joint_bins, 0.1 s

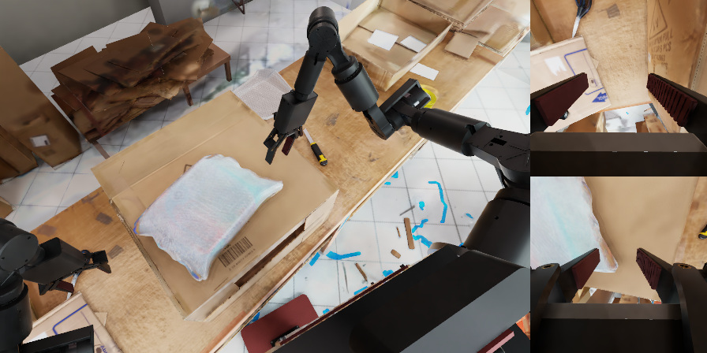R joints -35 72 90 -94 58 128 42, 446 -119 406, -2 27 -96, 23 -94 -26, 60. L joints 51 71 -96 -112 -48 142 -50, 371 478 319, -1 1 -100, 5 -100 -1, 86. Camera 28 137 1110, 45 -23 -86, -46 -89 0

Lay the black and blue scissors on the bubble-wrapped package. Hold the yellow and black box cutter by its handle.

113 121 145 119 120 133 115 185 128 128 128 128 128 128 128 255
